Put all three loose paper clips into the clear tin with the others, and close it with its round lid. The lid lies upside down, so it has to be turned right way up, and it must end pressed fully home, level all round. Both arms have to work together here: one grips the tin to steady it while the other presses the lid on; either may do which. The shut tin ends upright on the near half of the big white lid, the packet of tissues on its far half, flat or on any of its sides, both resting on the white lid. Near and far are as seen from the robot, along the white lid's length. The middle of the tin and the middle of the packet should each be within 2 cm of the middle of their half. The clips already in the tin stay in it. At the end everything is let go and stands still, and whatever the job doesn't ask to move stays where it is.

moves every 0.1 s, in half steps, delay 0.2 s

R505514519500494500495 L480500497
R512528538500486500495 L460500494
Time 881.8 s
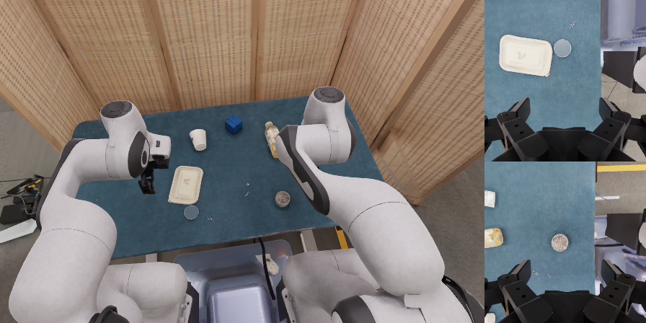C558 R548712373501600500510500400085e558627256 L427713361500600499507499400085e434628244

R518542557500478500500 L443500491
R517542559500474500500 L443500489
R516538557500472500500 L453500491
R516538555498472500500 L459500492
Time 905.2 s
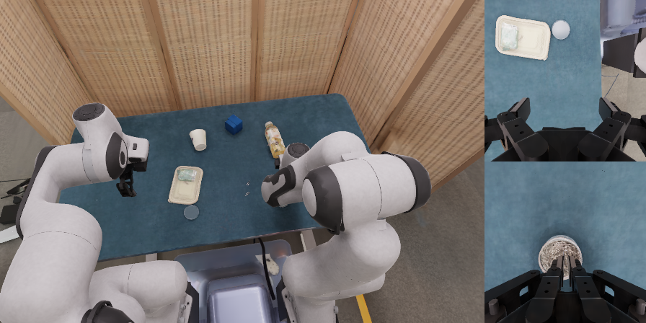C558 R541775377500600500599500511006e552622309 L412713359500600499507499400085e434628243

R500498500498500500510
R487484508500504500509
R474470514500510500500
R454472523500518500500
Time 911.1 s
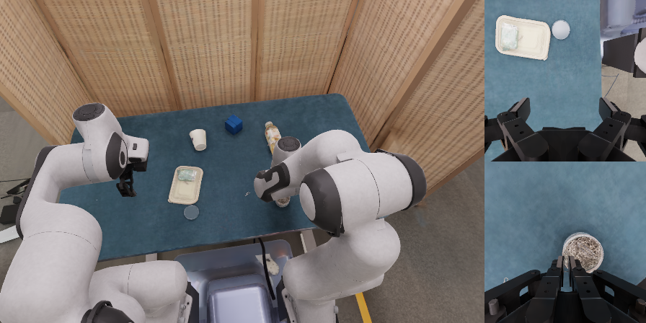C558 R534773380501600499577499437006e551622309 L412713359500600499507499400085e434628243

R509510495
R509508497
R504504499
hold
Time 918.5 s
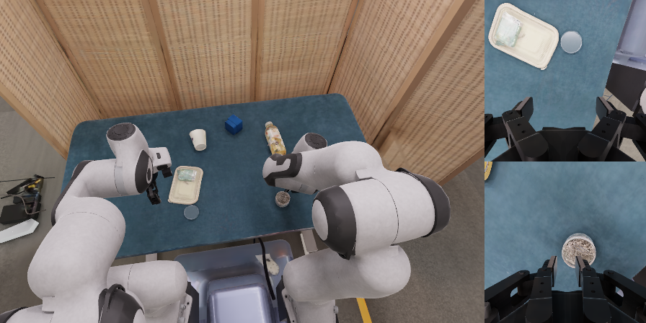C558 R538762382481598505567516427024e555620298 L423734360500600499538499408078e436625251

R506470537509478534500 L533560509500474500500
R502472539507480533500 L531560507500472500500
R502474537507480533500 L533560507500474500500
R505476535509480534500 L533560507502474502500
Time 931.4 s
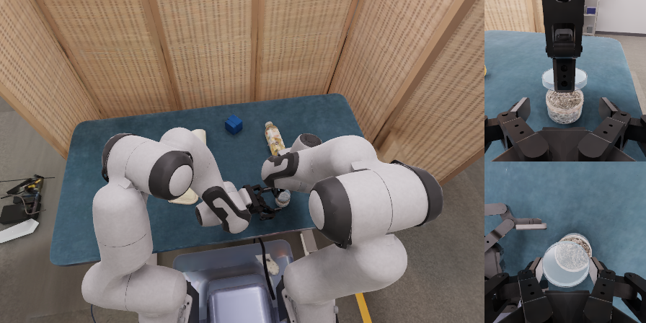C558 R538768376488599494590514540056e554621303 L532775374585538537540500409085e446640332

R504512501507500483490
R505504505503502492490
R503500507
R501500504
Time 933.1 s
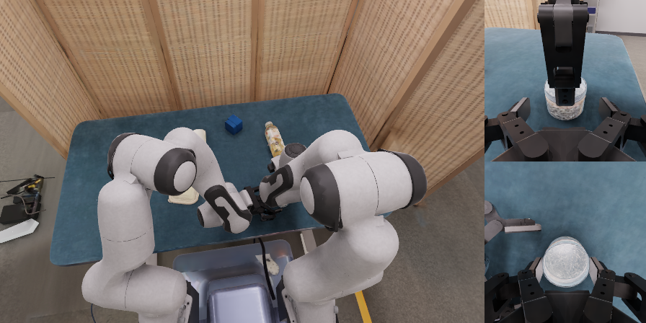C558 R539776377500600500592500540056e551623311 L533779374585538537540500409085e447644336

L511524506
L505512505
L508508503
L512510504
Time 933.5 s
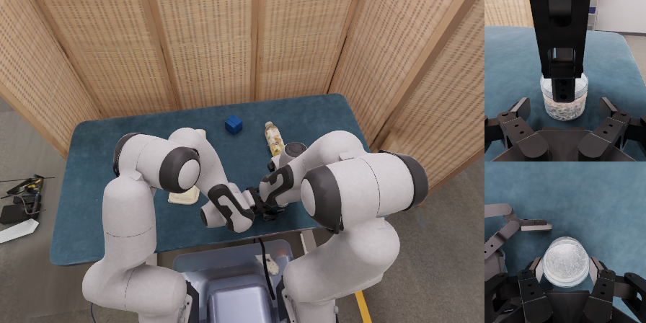C558 R539775377500600500592500540056e552622310 L535782375585537537540500408085e448648339

L515512508
L513512508
L509510505
L504506503
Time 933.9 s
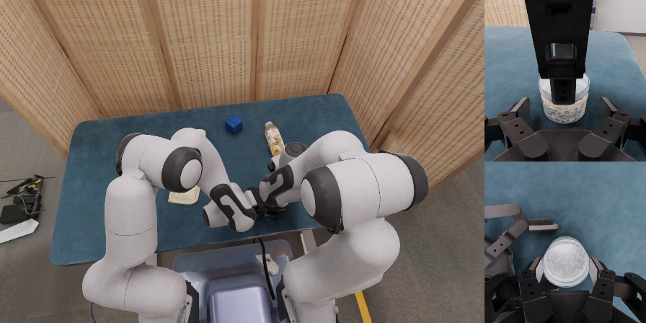C558 R539775377500600500592500540056e552622310 L537783376585537537540500408085e449649340

L502504500
hold
hold
hold
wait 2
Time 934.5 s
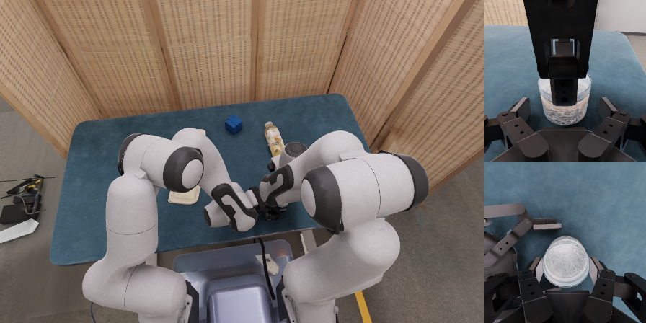C558 R539775377500600500592500540056e552622310 L538784377585537537540500408085e450650340

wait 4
R500502500 L500502500500500500460
L500502500500500500460
R500508500 L500500500500500500460
R500512500 L500498502500500500460
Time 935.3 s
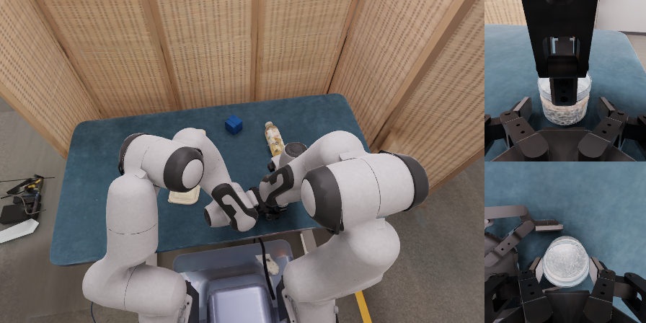C558 R539775377500600500592500540056e552622310 L538784377585538537540500409076e450650341

R500514502 L500500500500500500460
R500512502 L498500502500500500460
R500512502 L498500502500500500460
R498514502 L498500502500500500460
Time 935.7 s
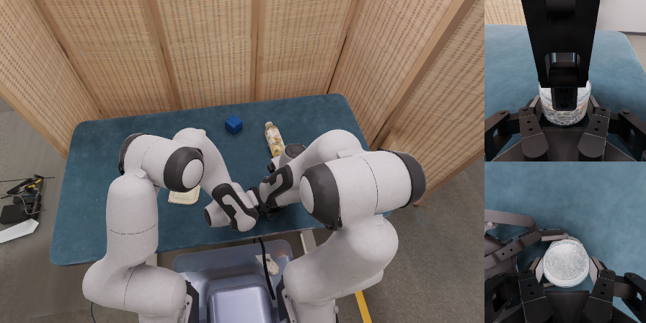C558 R539777377500600500592500540056e551623312 L538784377585538537540500408053e450650341

R498514502
R498516500
R500500500 L500500500
hold
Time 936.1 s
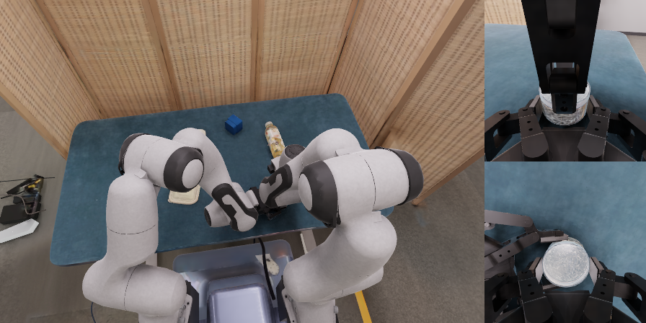C558 R539778377500600500592500540056e551623313 L538784377585538537540500409053e450650341

hold
hold
hold
R500506500 L500500500498500500531
R500510500 L498500500498500500531
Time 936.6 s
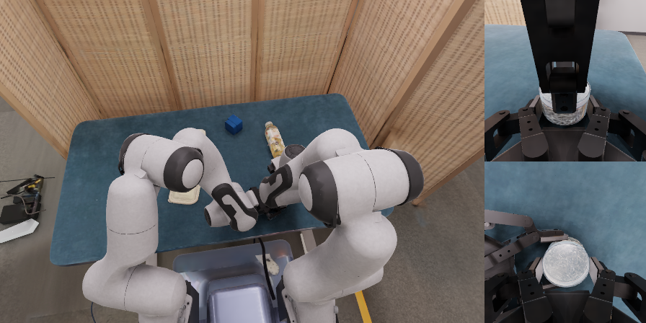C558 R539778377500600500592500540056e551623313 L538784377585538537540500408053e450650341

R500500500 L490496497500500500531
R500490498 L488492488500500500524
R500490498 L470484481500500500515
R500492500 L459480479500500498507
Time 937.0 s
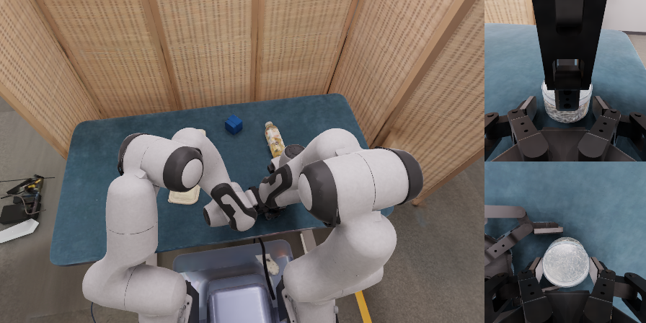C558 R539778377500600500592500540056e551623313 L537784377585538538541500409070e449650341

R486482502 L443482479
R469466503 L437486478
R447458504 L435486478
R439468505 L436484480
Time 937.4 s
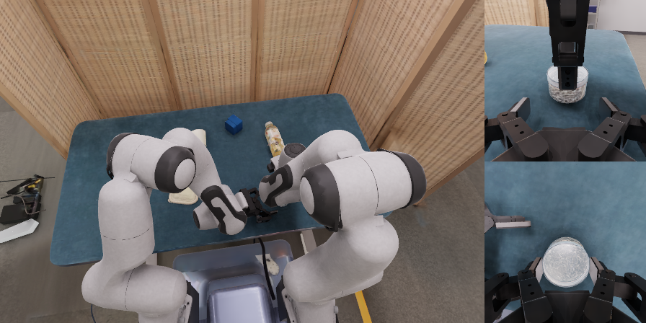C558 R538776377500600500592500540056e551623311 L529782374584538538541501409085e446645337

R436482506 L436488480
R436486508 L436490482
R434486508 L436492482
R432490508 L436490482
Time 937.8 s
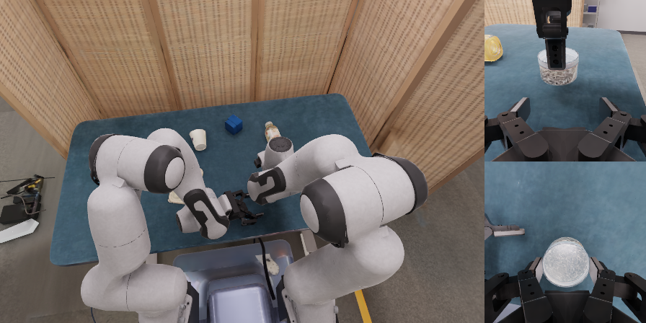C558 R524769378500600500591500541056e550621305 L512780370584538538541500409085e439640333

R432492508 L436492482
R434492508 L434492484
R434492508 L434492484
R434494508 L436492484
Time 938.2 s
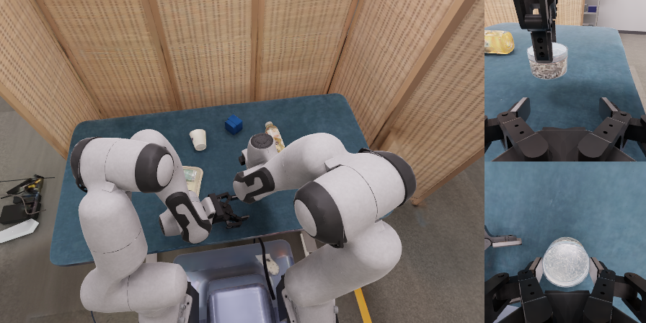C558 R512767379500600500591500540056e547622306 L500779367584538538541500409085e434638331

R434498508 L436494484
R434498508 L435494486
R434498510 L435494486
R434498510 L436494484
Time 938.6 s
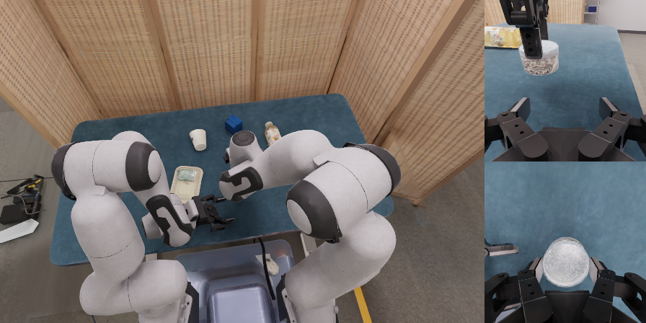C558 R496766381500600500591500540056e543623310 L484778364584538538541500409085e427636328

R434500510 L436494484
R434500508 L433494486
R432500508 L433494488
R434502510 L435496486
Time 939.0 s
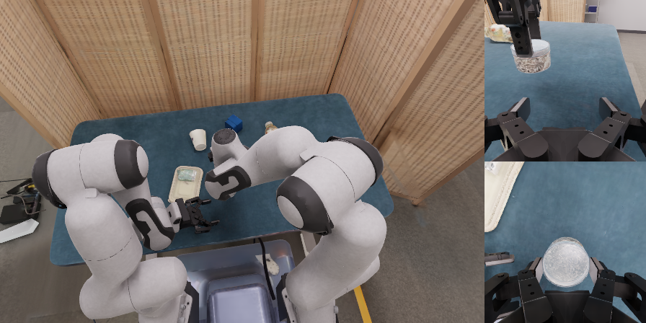C558 R484765382500600500591500540056e539625315 L471777362584538538541500409085e421635326

R434504510 L435496486
R434506510 L435496488
R434506510 L435498488
R434506510 L435498488
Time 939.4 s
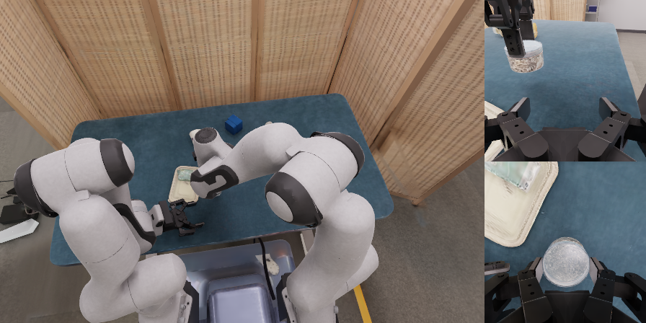C558 R468766383500600500591500540056e532629320 L455777359584538538541500409085e413634323

R434510510 L435500488
R434512510 L435500490
R434514510 L435500488
R438514511 L437498488
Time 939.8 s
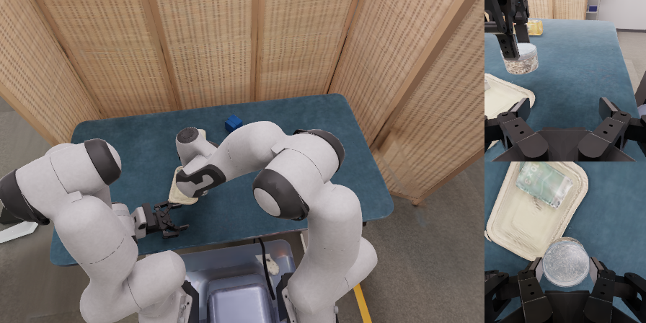C558 R453768384500600499591500540056e526634325 L440777356584538538541501409085e407635321

R464510509 L463498492
R472512508 L470500495
R474514508 L472502496e497506508
R465516507 L462502496e493508507
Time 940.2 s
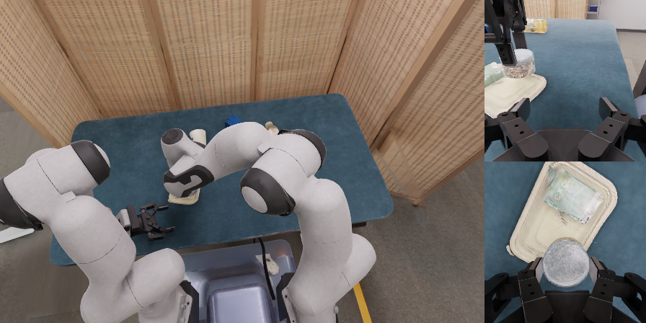C558 R443771386500600499591500540056e520640330 L429776354584538538541501409085e402636320

R473514504 L474500496
R487510506 L484500496
R495510507 L484500498
R495512505 L484500498
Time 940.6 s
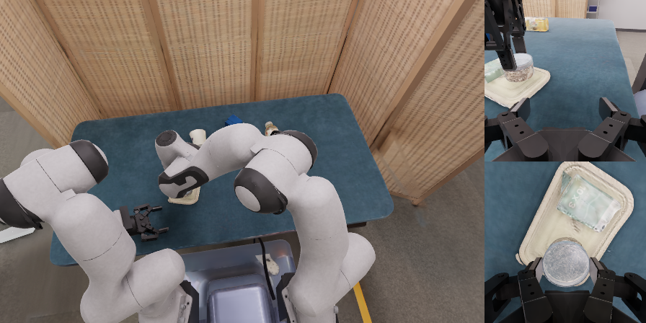C558 R437774386500600499591500540056e516644332 L423777353585538538541500409085e400637320

R493510505 L488500498
R491508505 L490500498
R493508505 L488500498
R495506505 L492500499
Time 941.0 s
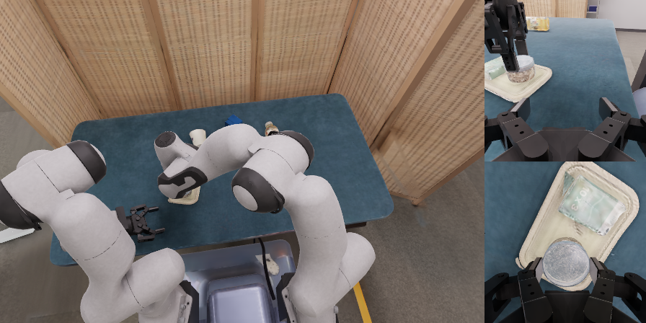C558 R436776386500600499592500540056e515645333 L419777353585538538541500409085e399638320

R499504504
R499502504
R499502504
R499502504
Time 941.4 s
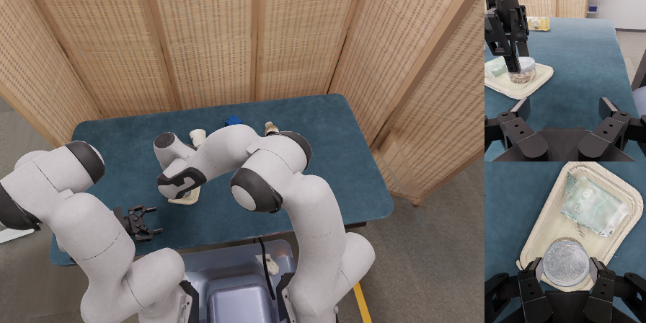C558 R435777386500600499592500540056e514646333 L418777353585537538541500409085e399638320

R499502504
hold
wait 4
R500500500500500500522
R500500500500500500522
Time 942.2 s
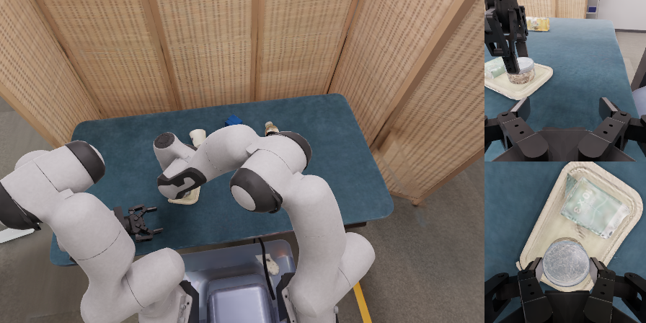C558 R435778387500600500592500540056e514646333 L418777353585537538541500409085e399638320

R500492500500500500522
R500484500500500500515
R500452498500500500506
R503430494
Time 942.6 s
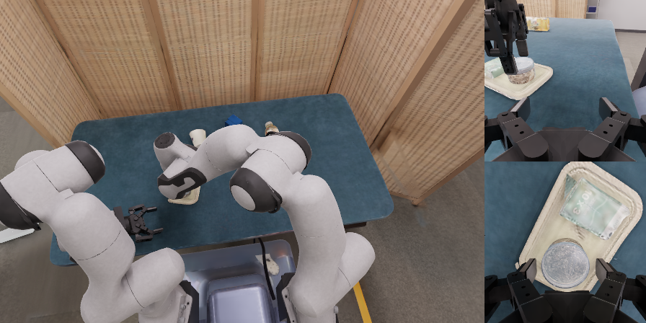C558 R435777387500600500592500540075e515646333 L418777353585537538541500409085e399638320

R501410492
R503410492
R503450494
R503486494
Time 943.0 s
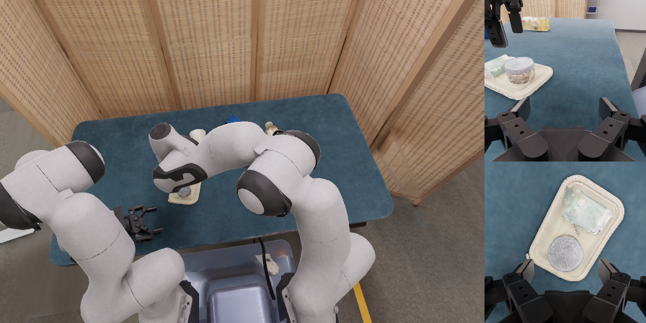C558 R435763388500600501592499540078e518641329 L418777353585537538541500409085e399638320

R501508494
R499502496
R500490498
R503494496
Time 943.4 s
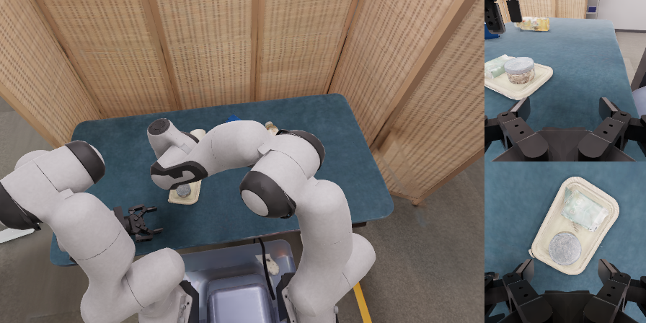C558 R435760387500600500592500540078e520639328 L418777353585537538541500409085e399638320

hold
hold
hold
hold
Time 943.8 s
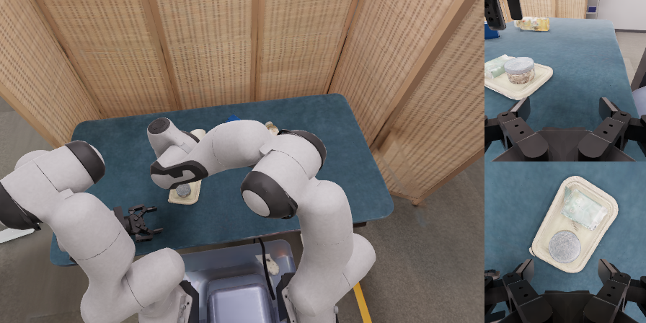C558 R435759387501600500592500540078e520638327 L418777353585537538541500409085e399638320

hold
hold
hold
hold
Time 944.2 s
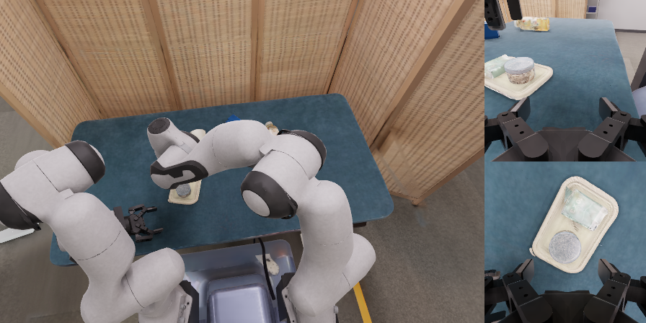C558 R435759387500600500592500540078e520638327 L418777353585537538541500409085e399638320

hold
hold
hold
hold
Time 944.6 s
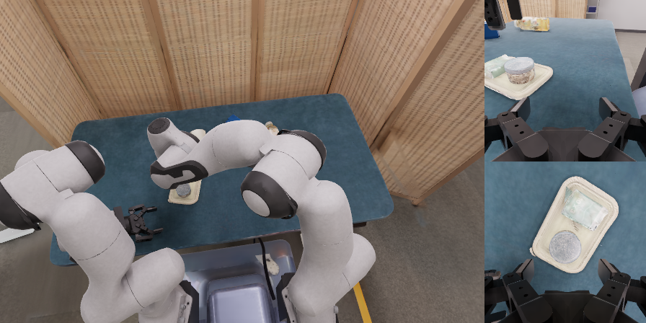C558 R435759387500600500592500540078e520638327 L418777353585537538541500409085e399638320

hold
hold
hold
hold
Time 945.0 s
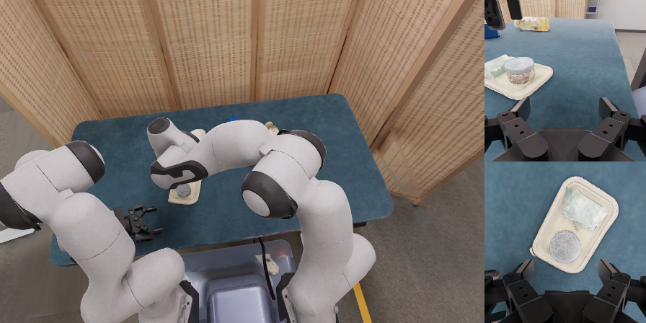C558 R435759387500600500592500540078e520638327 L418777353585537538541500409085e399638320

done
